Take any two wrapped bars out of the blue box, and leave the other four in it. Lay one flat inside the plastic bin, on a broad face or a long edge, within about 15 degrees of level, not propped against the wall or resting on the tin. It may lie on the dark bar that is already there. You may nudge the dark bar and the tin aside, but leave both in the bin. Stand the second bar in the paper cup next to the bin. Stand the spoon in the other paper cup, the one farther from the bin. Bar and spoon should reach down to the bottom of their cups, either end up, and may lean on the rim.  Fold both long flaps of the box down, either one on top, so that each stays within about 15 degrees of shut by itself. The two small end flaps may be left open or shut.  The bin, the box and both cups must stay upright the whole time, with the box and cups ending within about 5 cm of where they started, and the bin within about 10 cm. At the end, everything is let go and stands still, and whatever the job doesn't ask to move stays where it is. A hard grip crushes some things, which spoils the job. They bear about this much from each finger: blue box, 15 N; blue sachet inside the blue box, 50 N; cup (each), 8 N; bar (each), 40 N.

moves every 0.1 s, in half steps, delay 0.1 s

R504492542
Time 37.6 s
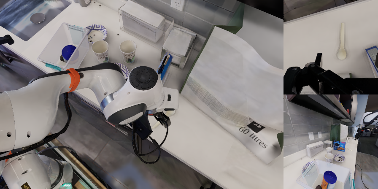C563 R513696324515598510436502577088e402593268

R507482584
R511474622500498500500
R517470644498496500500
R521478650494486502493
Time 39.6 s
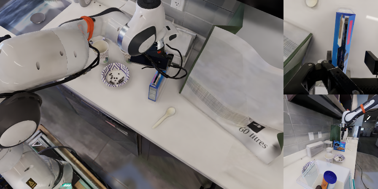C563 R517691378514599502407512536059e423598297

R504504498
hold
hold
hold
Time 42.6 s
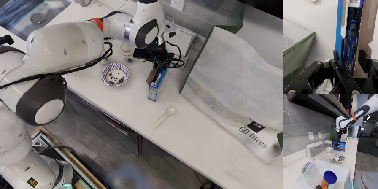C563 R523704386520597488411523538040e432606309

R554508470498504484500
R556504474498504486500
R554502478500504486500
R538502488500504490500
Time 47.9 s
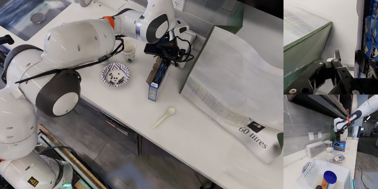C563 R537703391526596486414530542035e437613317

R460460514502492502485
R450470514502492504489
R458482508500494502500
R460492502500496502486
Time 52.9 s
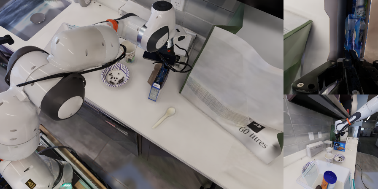C563 R530714394514599496411514543005e440614316

R484508506506496524500
R490506504504496520500
R492506504502494514500
R488506504500494512500
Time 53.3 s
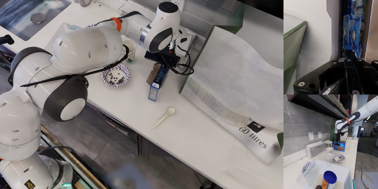C563 R529714394507600498410507543002e442615315

R488506506500494512498
R488506506500494510498
R492506504500496508498
R496506502500498506498
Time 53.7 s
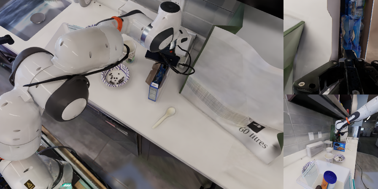C563 R528714395504600498409505542001e442615316

R498506500
R498506500
R498506500
R498506500
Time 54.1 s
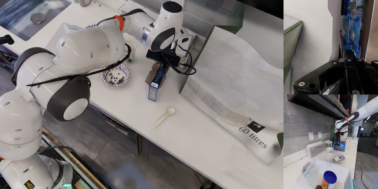C563 R528714395502600499409503541001e443616316

R498506500
R498506500
R498506500
R498506500
R498506500
R498484498
R500462498
R498430496504500496499
R500398494508500494499
R490378480520500484499
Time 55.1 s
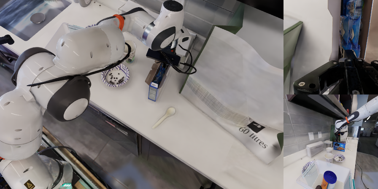C563 R528712395502600499409502541001e442615315

R480366464532502476499
R470366450538502472499
R458370436538502472499
R452366432528500478499
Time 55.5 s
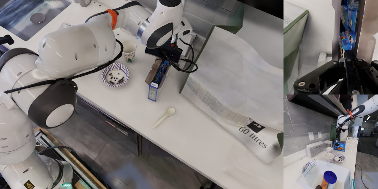C563 R529697395510599512409505542001e436607308

R454358436520500484499
R450354444512500488499
R448354450508500492499
R412382457500500498499
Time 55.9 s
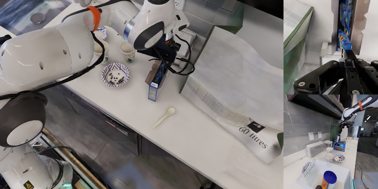C563 R524675388517596521410507542001e424598296

R382408465496500502499
R354448489492500502499
R340480509490504502499
R336500519488504502499
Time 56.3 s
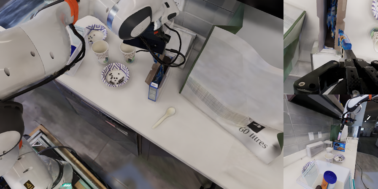C563 R507666388512597519408503539001e416595290

R342510519488506500499
R348510517488506500499
R354508515488506498499
R356506515488506498499
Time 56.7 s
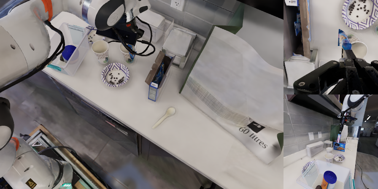C563 R485669395506599514407500538001e411594289

R358504515488506498499
R360504515488506498499
R362506517488506496499
R364506519488506496499
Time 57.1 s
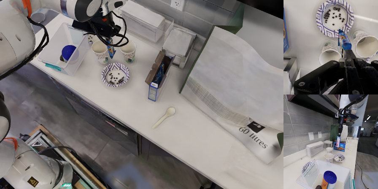C563 R462672402501600509407498537001e408594289

R364508523488506496499
R366508527488506498499
R370510533488508498499
R374508545486508500499
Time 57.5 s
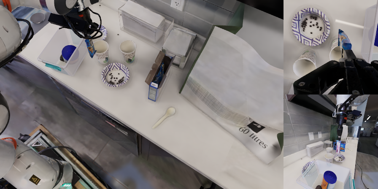C563 R436675407498600501407498536001e406595292

R376504557484506500499
R381502571480506502499
R385502583478506502499
R391506593474504502499
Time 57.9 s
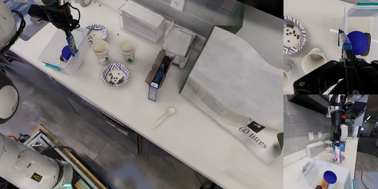C563 R414677415492599492406496535001e408598302

R397512601472504502499
R401530601472504500499
R403548601470502500499
R439538576480504496499
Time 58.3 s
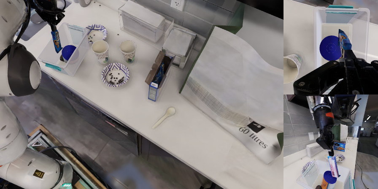C563 R396682426487596477406495533001e411607321

R472520554488506494499
R500496534496508490499
R514476518502508488499
R514468510504508486499
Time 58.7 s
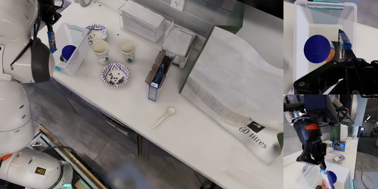C563 R391688432484594470406494533001e411617333

R510470504504506486499
R506478500502506488499
R502490498502504492499
R502498496
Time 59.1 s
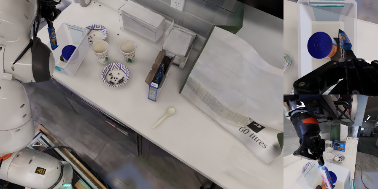C563 R393684433488595472407498535001e411618334

R502502494
R504504494
R504504494
R504504494
R504504496
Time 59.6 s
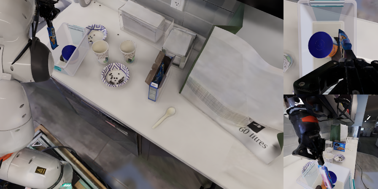C563 R392684433489595472407499536001e410617334

R504504496
R502502500
hold
R500500504
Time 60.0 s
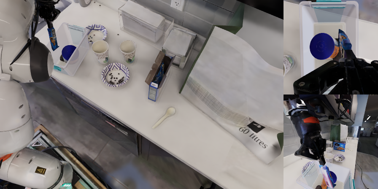C563 R393684432489595472407500536001e410617333

R498500506
R498502504
hold
hold
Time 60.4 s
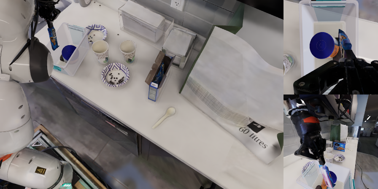C563 R393685432489596473407500536001e410616333

hold
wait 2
R496528504496496504499
R492558506492494508499
R492564508490496508499
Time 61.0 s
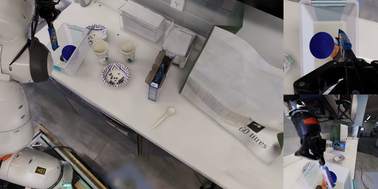C563 R393686432489595472406500535001e411617334

R490584514488496510499
R488592518488496512499
R488578520490496510499
R488570520492498510499
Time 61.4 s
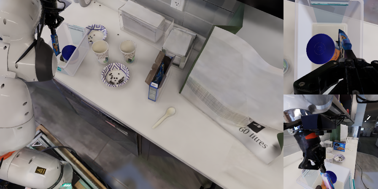C563 R393697432487593467406499533001e412621337

R490560522496498508499
R490552522498498508499
R490548520500500506499
R498538530500500508499
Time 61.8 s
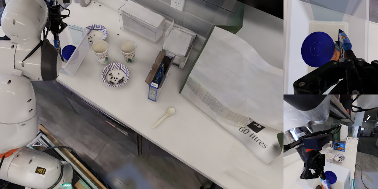C563 R392707433485592464405497532001e413625340

R504530540502500510499
R508524550502500512499
R510526558504500512499
R510532562504500512499
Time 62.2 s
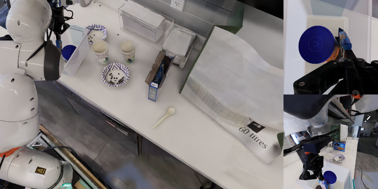C563 R394709436483592466405494531001e413628342

R510538562504500510499
R508542560504502512499
R506546556504502512499
R504552550508502512499
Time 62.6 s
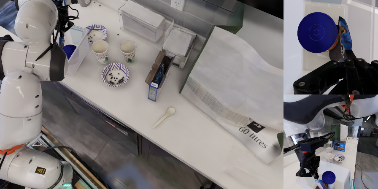C563 R397712444479593470406489531001e415634346

R502560544514502512499
R500566532520502512499
R496568516522502510499
R492552500514502508499
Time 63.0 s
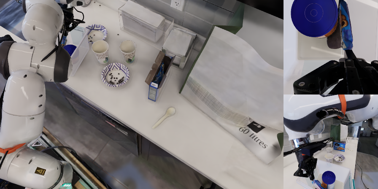C563 R398720451474594480407481531001e417635346

R490542484514502506499
R486530480514502506499
R486526480516502504499
R488518478510500504499
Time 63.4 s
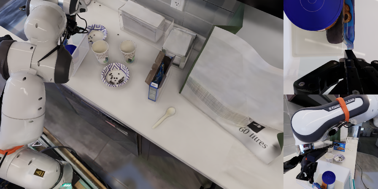C563 R398726452472595489408476531001e419631343

R490516478510500504499
R490516482510500504499
R490520484512502506499
R488522486512502506499
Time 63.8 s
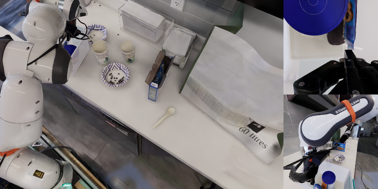C563 R398728450471595495409474531001e420627340

R488520486510502506499
R488512486506500504499
R488506488
R488500492
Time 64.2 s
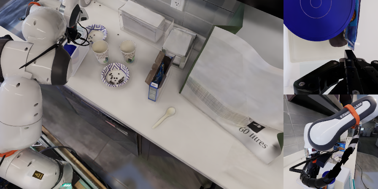C563 R398730450470595499409471531001e421625338

R488500494
R488500496500498504514
R490498498500498502510
R492498500500498502507
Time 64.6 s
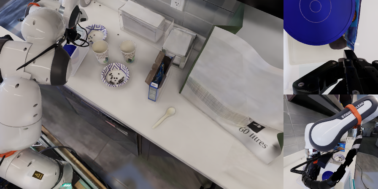C563 R397731448469595499409471530013e421624338

R496498502
hold
hold
hold
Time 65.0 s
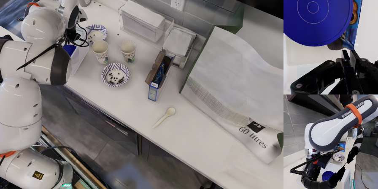C563 R396730449469595499409470530010e421624337

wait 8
R504472500494500498500
R508442500486498496500
R512412498480498494500
R514392500478498490500
R510376498482500482500
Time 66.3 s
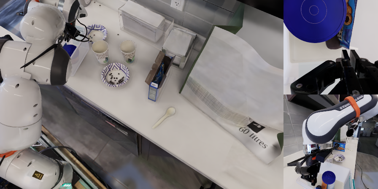C563 R397723448468594493409471529010e421624337

R506366494488502474500
R526372480494496468500
R548378464496490466500
R590418447500478470507
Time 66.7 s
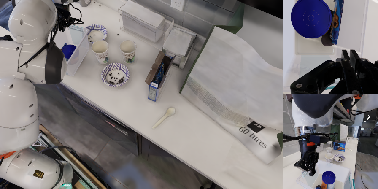C563 R398701446476596488406479526010e418620335

R626456435502468476507
R647490425504458482508
R659510415504452486500
R659516409504450488507
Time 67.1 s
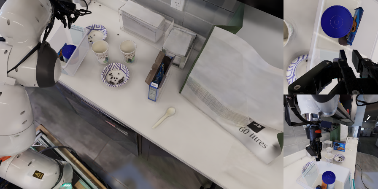C563 R412694440484598488402485511020e418614329

R653514413506448488500
R647510415508448488507
R643508417510448488500
R643508417510448488508
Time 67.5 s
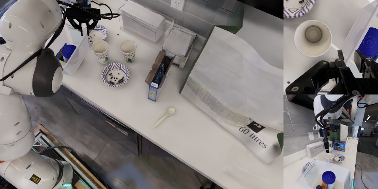C563 R434695428487598486402485485028e422609321

R645506417510448486500
R645506417510448486507
R645506419510448488500
R643506419510446488508
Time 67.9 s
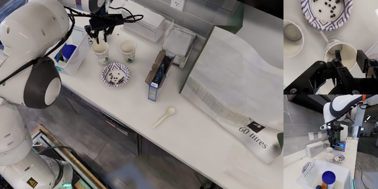C563 R457696416492599489411488457038e424605313

R643506421510446488500
R643504421510446488507
R643504423510448488500
R643502425508448488512
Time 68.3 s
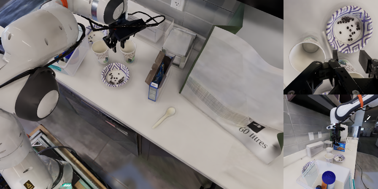C563 R478697405496600493425492434046e426603307

R641502425508448488508
R640504431508452488506
R638504435506454488500
R636504443504462490500
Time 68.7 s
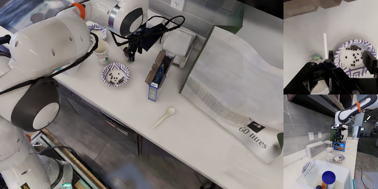C563 R499697394499600497443497418054e429603303

R634506453502468492500
R636508465502474492500
R640508475502478492500
R608510491500486494500
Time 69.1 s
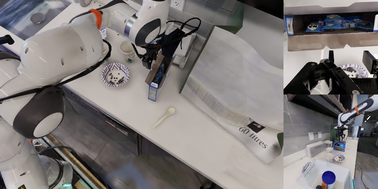C563 R514697386500600498454499411053e433603302

R574508503500492494500
R542506512498494494500
R526502514498496494500
R520498510498496494500
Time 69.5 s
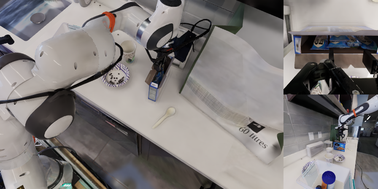C563 R522698384500600500458500409053e438606303

R518498510496498494500
R516500510498498494500
R510504508
R506504504
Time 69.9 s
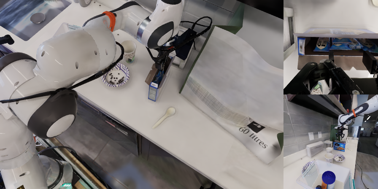C563 R524698385503600499460500409053e439607304

R504504500
hold
hold
hold
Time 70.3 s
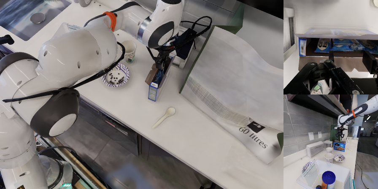C563 R525698386503600499460500408053e439607304

hold
hold
hold
hold
hold
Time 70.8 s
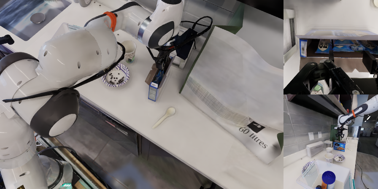C563 R525698386503600499459500409053e439607304

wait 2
R496528498
R496552496498502500500
R496558496
R498564496
R498558498
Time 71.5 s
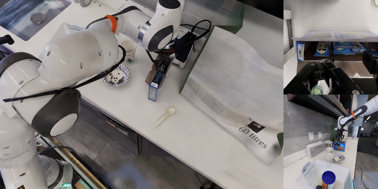C563 R525703385503600498458500409053e440608305

R500552498
R500542498
R500536498
R498530498
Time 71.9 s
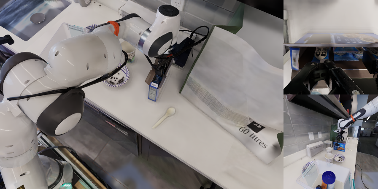C563 R525711385503600498458500409053e442609306

R498526498
R498526500
R498526500
R498526500
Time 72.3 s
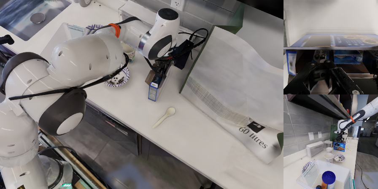C563 R525714385503600498458500409053e442610306

R498520498
R500514498
R500510498
R500506500
